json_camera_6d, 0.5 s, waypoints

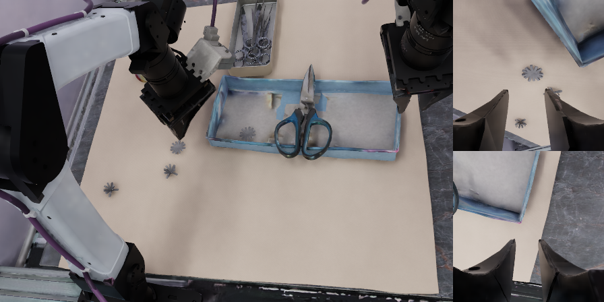R 260 -72 657, 15 22 96, 99 -10 -13, 28. L -91 -49 826, 25 39 89, 63 63 -45, 38. Camera 703, -23 -50 -84
{"right": {"position": [0.260, -0.072, 0.657], "rotation": [-0.071, -0.970, 0.234, 0.986, -0.103, -0.129], "gripper": 0.028}, "left": {"position": [-0.091, -0.049, 0.826], "rotation": [0.735, -0.672, 0.088, 0.630, 0.630, -0.454], "gripper": 0.038}}

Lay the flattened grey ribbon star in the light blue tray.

{"right": {"position": [0.259, -0.072, 0.657], "rotation": [-0.071, -0.969, 0.235, 0.986, -0.103, -0.127], "gripper": 0.028}, "left": {"position": [-0.097, -0.036, 0.841], "rotation": [0.164, -0.899, 0.406, 0.956, 0.043, -0.291], "gripper": 0.040}}
